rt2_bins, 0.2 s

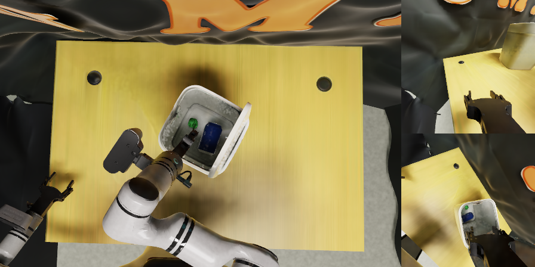R 361 -19 400, 30 -18 -94, 76 -55 35, 64. L 232 424 112, 75 -31 -59, -39 -92 -1, 64. Camera 351 -59 1134, 5 0 -100, 2 -100 0

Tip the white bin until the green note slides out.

0 111 130 104 118 145 120 0 128 128 128 128 128 128 0
